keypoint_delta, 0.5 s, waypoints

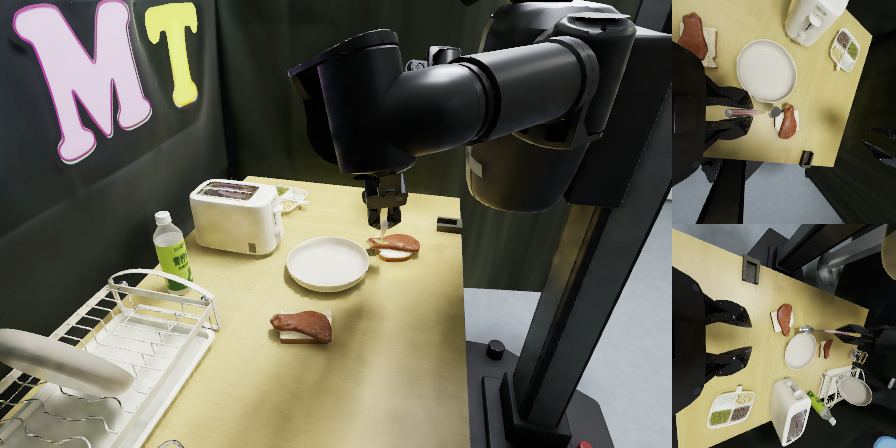R 166 451 1124, -30 80 -53, -95 -24 18, 37. L 108 483 782, 8 88 47, 99 -10 2, 13. Camera 662, 0 52 85, 100 0 0

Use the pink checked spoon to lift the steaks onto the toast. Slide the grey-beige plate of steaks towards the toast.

R500500500496499501504501499 L369608452492443570518441572
